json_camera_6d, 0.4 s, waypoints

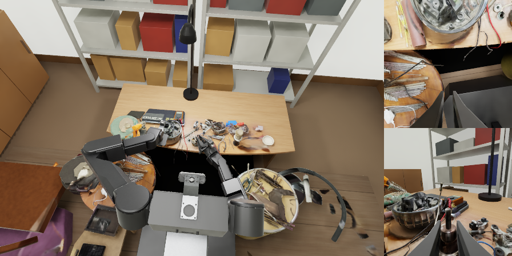R 40 59 1400, -59 -77 25, 79 -47 39, 19. L -184 87 1299, 4 35 94, 97 23 -13, 12. Camera 1283, 2 -56 -83
{"right": {"position": [0.040, 0.059, 1.400], "rotation": [0.185, -0.432, -0.883, 0.789, -0.470, 0.395], "gripper": 0.019}, "left": {"position": [-0.184, 0.087, 1.299], "rotation": [0.255, -0.909, 0.330, 0.966, 0.226, -0.125], "gripper": 0.012}}

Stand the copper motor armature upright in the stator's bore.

{"right": {"position": [0.038, 0.060, 1.403], "rotation": [0.162, -0.440, -0.884, 0.787, -0.483, 0.384], "gripper": 0.000}, "left": {"position": [-0.184, 0.087, 1.299], "rotation": [0.255, -0.908, 0.331, 0.966, 0.226, -0.126], "gripper": 0.011}}
